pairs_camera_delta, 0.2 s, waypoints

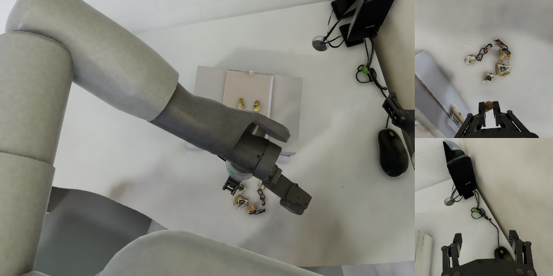R 368 -63 730, 16 -64 75, 98 21 -4, 72. L 62 83 857, -1 25 97, -51 83 -22, 13. Camera 917, 0 -25 -97

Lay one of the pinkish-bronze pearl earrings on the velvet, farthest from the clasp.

R: grip=+1 | L: position x=+1 y=-28 z=-39 rotation rx=+0.4 ry=+2.7 rz=+10.0 grip=-7
